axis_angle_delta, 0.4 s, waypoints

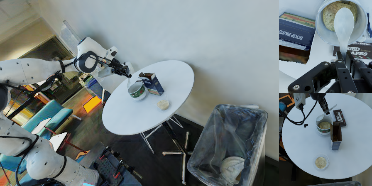R 628 -14 180, 31 0 -95, -19 98 -7, 11. Camera 239 -762 519, 39 77 -50, 60 -63 -50

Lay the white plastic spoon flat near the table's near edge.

position: 0.6 -0.2 0.0; rotation: -0.75 0.64 -0.18 1.2; gripper: 0.0
